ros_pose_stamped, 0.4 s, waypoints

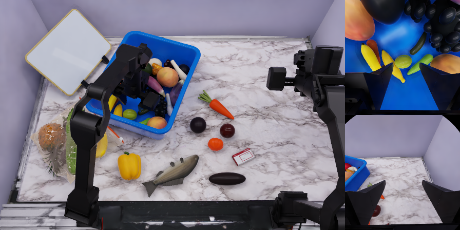R 354 -314 281, 77 -3 -63, -4 -100 0, 86. L 370 184 70, -11 10 -99, -43 -90 -4, 58. Camera -165 41 948, 49 0 -87, 1 -100 0
right_pose: {position: {x: 0.3540, y: -0.3142, z: 0.2808}, orientation: {x: 0.903, y: -0.017, z: 0.429, w: 0.007}}
right_gripper: {position: 0.0860}
left_pose: {position: {x: 0.3701, y: 0.1842, z: 0.0695}, orientation: {x: -0.973, y: 0.218, z: 0.063, w: 0.035}}
left_gripper: {position: 0.0584}

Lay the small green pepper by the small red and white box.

right_pose: {position: {x: 0.3540, y: -0.3143, z: 0.2809}, orientation: {x: 0.903, y: -0.017, z: 0.430, w: 0.007}}
left_pose: {position: {x: 0.3661, y: 0.1953, z: 0.0288}, orientation: {x: -0.957, y: 0.270, z: 0.100, w: 0.042}}
left_gripper: {position: 0.0611}
